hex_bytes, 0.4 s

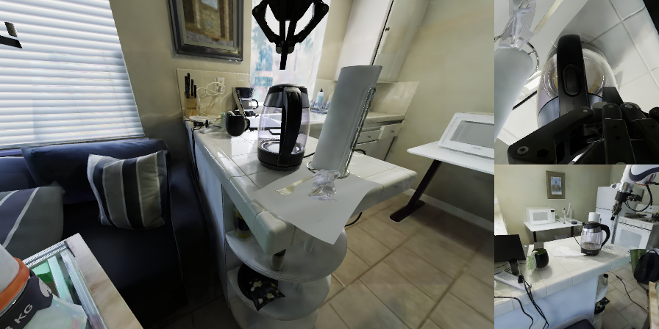R 71 -53 374, 3 97 25, -99 -1 16, 0. Camera 227, 1 43 90, 100 -3 0

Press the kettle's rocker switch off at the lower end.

7FE7438037E57C07A4FF7
